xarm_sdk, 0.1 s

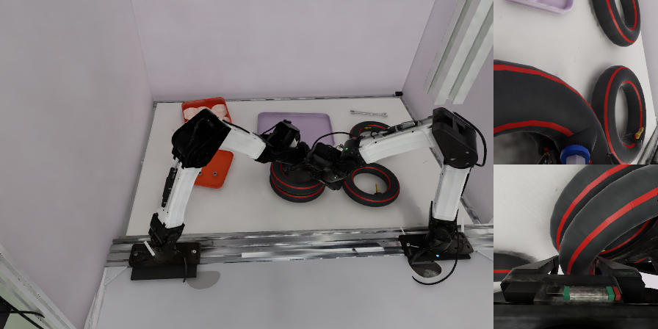R 236 -97 71, 59 5 -81, 42 84 35, 43. L 290 -66 94, 32 -75 -58, -23 -65 72, 31. Camera -560 187 939, 71 -3 -71, -4 -100 0
right.set_servo_cartesian([236.1, -97.2, 70.6, 156.4, 28.3, 142.0])
right.set_gripper_position(407)
left.set_servo_cartesian([290.2, -65.6, 94.3, 128.8, -22.5, 5.9])
left.set_gripper_position(294)

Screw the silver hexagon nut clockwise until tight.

right.set_servo_cartesian([234.1, -97.1, 68.7, 157.6, 27.7, 143.3])
right.set_gripper_position(303)
left.set_servo_cartesian([287.6, -61.4, 92.3, 125.3, 3.4, 24.4])
left.set_gripper_position(303)
